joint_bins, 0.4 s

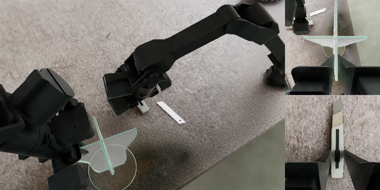R joints 27 135 110 -61 18 73, 161 -5 16, 31 0 -95, 5 -100 2, 24. L joints -20 65 65 -66 7 15, 15 199 188, -6 -42 -91, -99 15 0, 3. Camera -185 172 664, 46 -26 -85, -49 -87 0

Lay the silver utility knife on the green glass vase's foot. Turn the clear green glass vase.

130 122 134 116 128 125 0 122 127 127 129 122 115 0
